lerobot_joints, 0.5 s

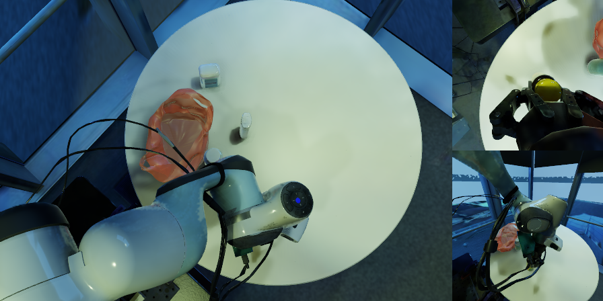R joints -16 15 -9 -132 6 133 4, 423 -196 105, -18 12 -98, 55 83 1, 50. Camera 334 -189 1182, 18 15 -97, 65 -76 0
{"j1.pos": -16.2, "j2.pos": 15.2, "j3.pos": -9.1, "j4.pos": -132.3, "j5.pos": 5.9, "j6.pos": 132.6, "j7.pos": 4.3, "grip.pos": 57}

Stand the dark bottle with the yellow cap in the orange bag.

{"j1.pos": -10.9, "j2.pos": 6.4, "j3.pos": -6.1, "j4.pos": -134.8, "j5.pos": 5.9, "j6.pos": 127.1, "j7.pos": 15.9, "grip.pos": 10}
